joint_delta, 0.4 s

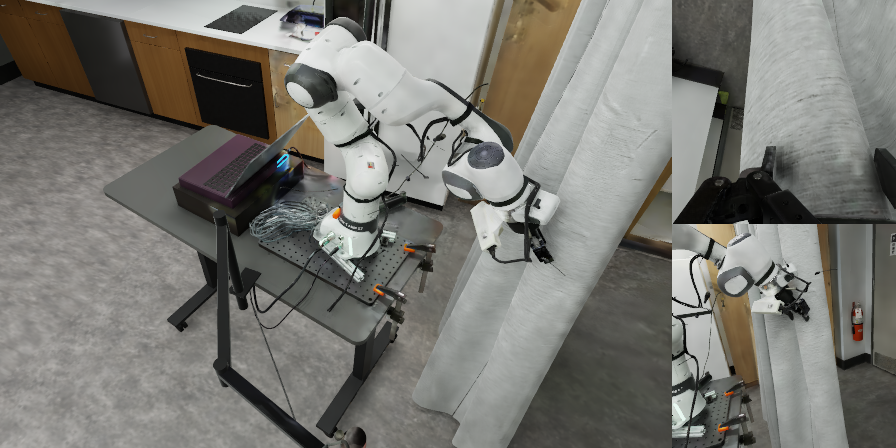R joints 38 -31 -45 -155 10 162 -48, 1 -505 314, 33 -51 -80, 85 53 1, 72. Camera -857 -468 1075, 60 39 -70, 55 -84 0

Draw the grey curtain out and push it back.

R490515600470498547598492
